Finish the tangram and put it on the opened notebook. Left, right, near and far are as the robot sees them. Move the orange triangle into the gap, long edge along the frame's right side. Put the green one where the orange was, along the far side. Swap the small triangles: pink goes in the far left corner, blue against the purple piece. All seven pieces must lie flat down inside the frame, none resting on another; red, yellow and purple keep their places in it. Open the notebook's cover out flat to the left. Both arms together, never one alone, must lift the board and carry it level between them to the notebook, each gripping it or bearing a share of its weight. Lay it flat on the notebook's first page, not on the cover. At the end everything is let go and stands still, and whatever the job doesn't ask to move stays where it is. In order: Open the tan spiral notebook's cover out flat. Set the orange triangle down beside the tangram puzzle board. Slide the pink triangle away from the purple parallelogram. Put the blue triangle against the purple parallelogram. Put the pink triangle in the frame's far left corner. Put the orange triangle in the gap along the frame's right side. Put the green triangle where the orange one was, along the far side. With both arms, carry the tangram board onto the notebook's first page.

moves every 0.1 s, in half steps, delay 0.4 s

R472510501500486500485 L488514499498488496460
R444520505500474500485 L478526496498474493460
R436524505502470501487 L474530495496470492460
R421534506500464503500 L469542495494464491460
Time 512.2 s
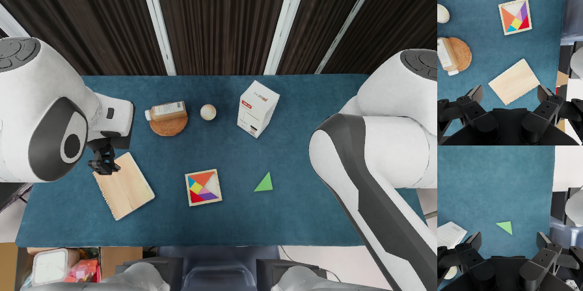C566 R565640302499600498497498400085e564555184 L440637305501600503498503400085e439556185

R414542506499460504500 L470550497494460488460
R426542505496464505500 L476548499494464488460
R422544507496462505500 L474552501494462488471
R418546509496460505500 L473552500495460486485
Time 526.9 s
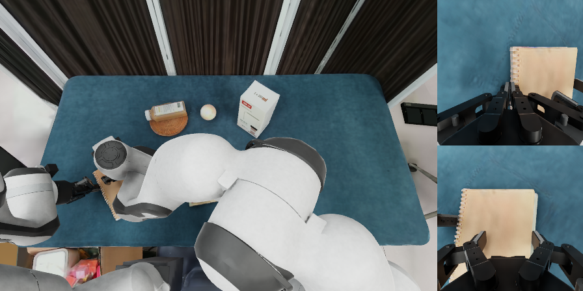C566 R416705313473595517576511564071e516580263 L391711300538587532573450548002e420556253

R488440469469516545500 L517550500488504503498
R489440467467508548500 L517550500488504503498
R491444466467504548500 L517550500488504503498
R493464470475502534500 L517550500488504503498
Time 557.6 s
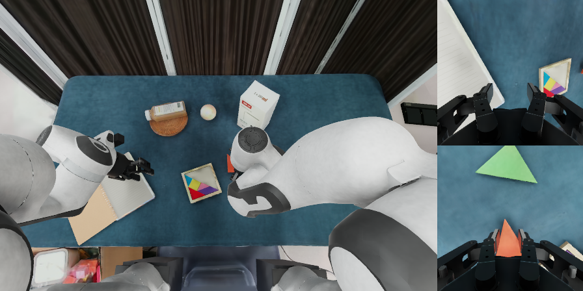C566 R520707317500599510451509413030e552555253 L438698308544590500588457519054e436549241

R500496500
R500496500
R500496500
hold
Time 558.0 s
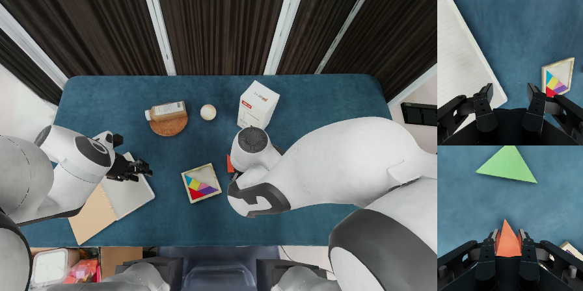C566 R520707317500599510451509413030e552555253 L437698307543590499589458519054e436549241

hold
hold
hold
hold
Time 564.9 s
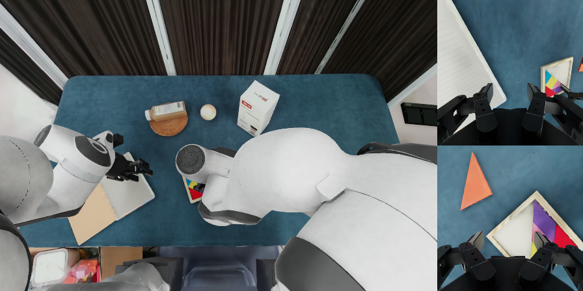C566 R491708313508598519462521410078e539559253 L437698307543590499589457519054e436549241

R496504502
R496510505500498500500
R498512503
R499514502
R499512502
R498508499
R498506499
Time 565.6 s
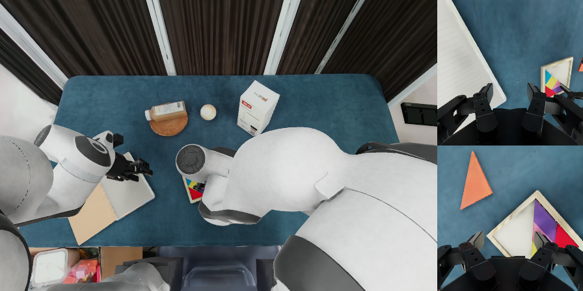C566 R491708313508598519462521410078e538559254 L437698307543590499589457519054e436549241

R500504497
hold
hold
hold
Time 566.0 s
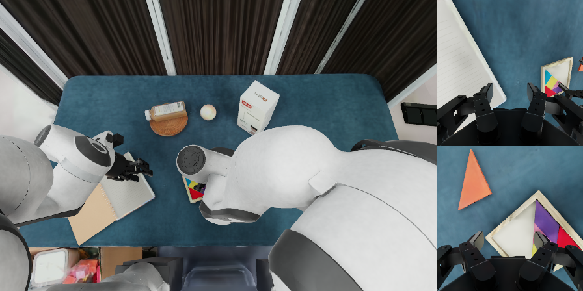C566 R491710313508598519462521410078e538560255 L437698307543590499589457519054e436549241

hold
hold
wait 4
R500502497500500500460
R501502498500500500460
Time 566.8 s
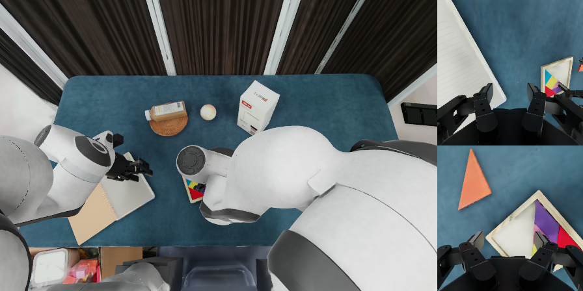C566 R491710313508598519462521410078e537560255 L437698307543590499589457519054e436549241

R501500498500500500460
R504500501498500499460
R506498502498500499460
R505496504500500500468
R506498499498500499481
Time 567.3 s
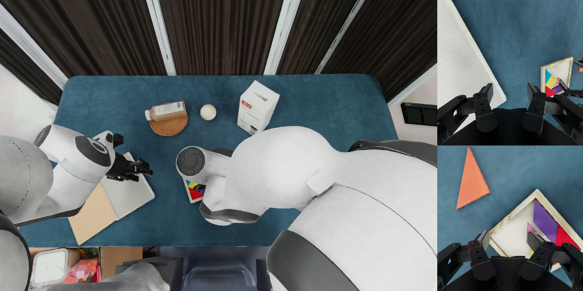C566 R491710313508598519462521410054e537560255 L437698307543590499589457519054e436549241

R504500495498498499495
R504500495
R504500495
R504500495
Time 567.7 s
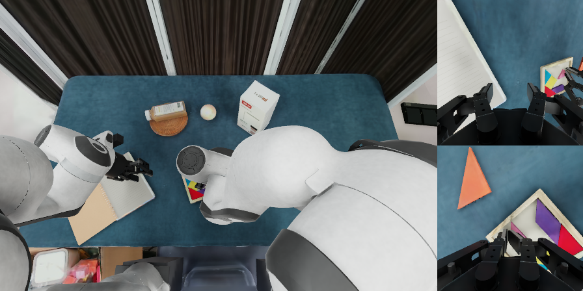C566 R491710314508598520462521410006e537560255 L437698307543590499589457518054e436549241

R504500495
R504500495
R504500495
R502500497
R504488498
R504476498
R504468498
R504460498
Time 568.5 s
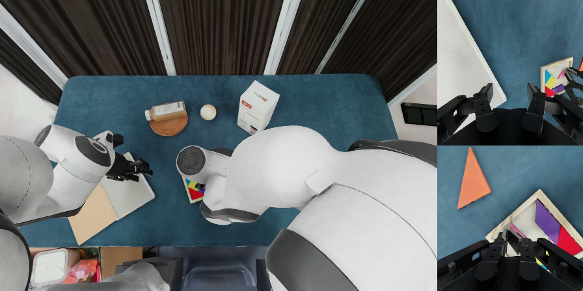C566 R491710314508598520462521410005e537560255 L437698307543590499589458519054e436549241

R499456502498468496540
R495452504496432495540
R490454507493406492540
R488458509492394491540
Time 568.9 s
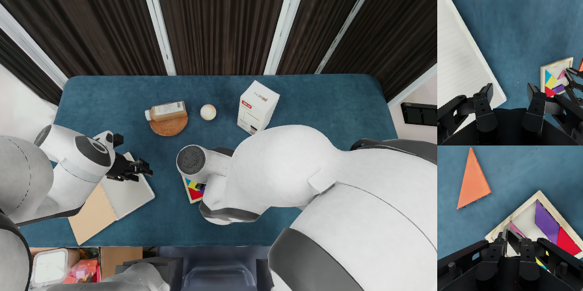C566 R491710313508598518463520409005e538560255 L437698307543590499589458519054e436549241

R486464509491390488540
R484468508492388487528
R481472508491388486517
R479472512491388486505
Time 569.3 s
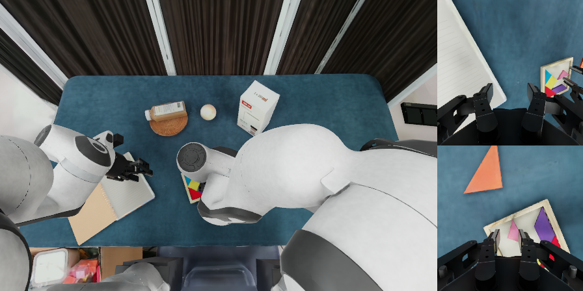C566 R490708312505598517498517401036e541559255 L437698307543590499589458519054e436549241

R475474517491388486500
R474478518491388486500
R473486520491388486500
R471492519489388484500
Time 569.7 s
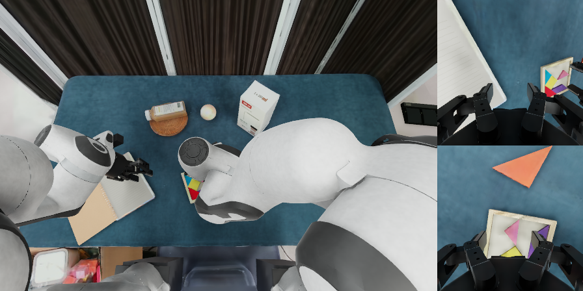C566 R488706311503599512556508418070e544559256 L437698307543590499589458519054e436549241

R470500517488388483500
R468506519488388483500
R469520522488388483500
R471532526490390483500
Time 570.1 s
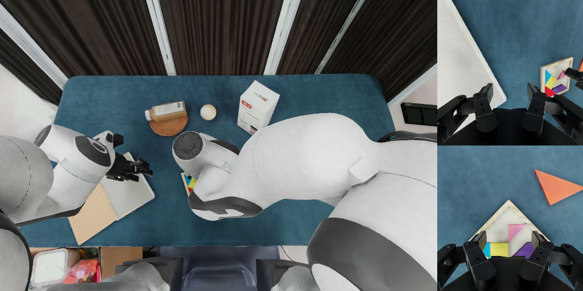C566 R487704311505599509594499465070e546559257 L437698307543590499589458519054e436549241

R477528525494424488500
R481520523496458495500
R485508524500482497500
R489498524501492498500
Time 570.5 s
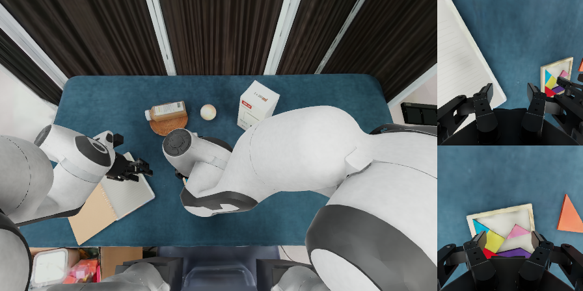C566 R484705310510599506596489525070e546561261 L437698307543590499589458519054e436549241

R491492526
R492490524
R493494520
R496498512
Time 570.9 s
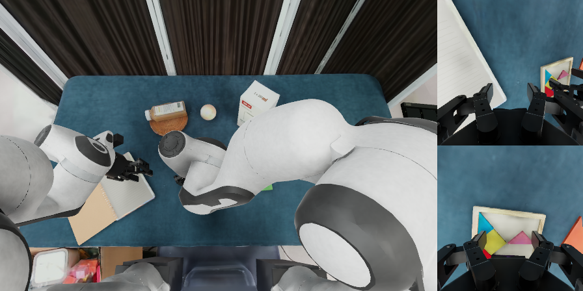C566 R482709310511599504587488548070e545564265 L437698307543590499589458519054e436549241

R498502506
R500504500
hold
hold
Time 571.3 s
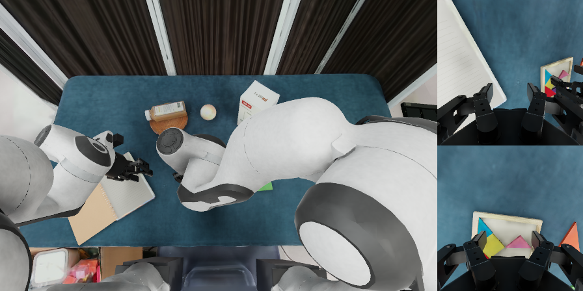C566 R482708313512599506586487549070e545564266 L437698307543590499589458519054e436549241

hold
hold
hold
R499502502
